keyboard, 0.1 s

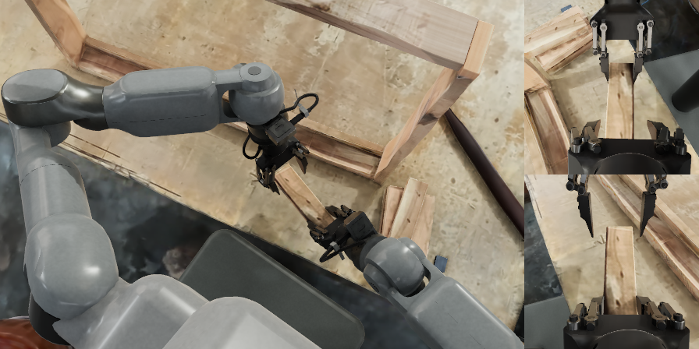R 118 1225 220, -35 84 42, 77 0 64, 46. L 59 1182 286, 28 90 -33, -77 0 -64, 70. Camera 1310, 0 97 25, 100 0 0

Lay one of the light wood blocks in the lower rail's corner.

R> x45 L> d6 f6 s5 e1 x1
